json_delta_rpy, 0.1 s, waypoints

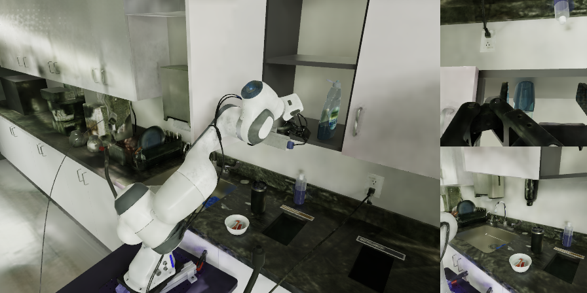R 356 -435 684, 76 -19 -62, 22 97 -1, 76. Camera -609 -746 1048, 76 52 -38, 57 -82 0

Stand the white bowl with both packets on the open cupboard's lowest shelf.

{"arm": {"position": {"x": -22.0, "y": 27.3, "z": -69.2}, "rotation": {"roll": -0.7, "pitch": -0.2, "yaw": 5.4}}}
